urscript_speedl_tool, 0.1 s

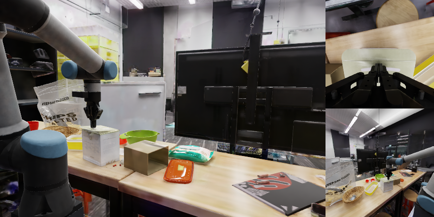R -327 207 1015, 0 100 0, -78 0 63, 1. Camera 396, 0 12 99, 100 -2 0

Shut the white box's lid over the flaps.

speedl(in_tool([-0.095, -0.002, -0.192, 0.00, 0.00, 0.00]), a=5)
rq_move(132)
